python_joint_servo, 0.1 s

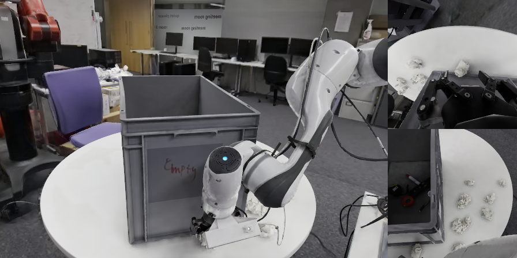R joints 15 39 30 -108 -52 127 113, 492 358 71, 19 -29 -94, 60 79 -12, 87. Camera 185 886 649, 56 -74 -37, -78 -62 5
arm.servo_j([0.261, 0.675, 0.515, -1.879, -0.905, 2.218, 1.966])
arm.gripper.move(0.087)

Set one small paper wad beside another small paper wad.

arm.servo_j([0.276, 0.683, 0.505, -1.857, -0.919, 2.194, 1.980])
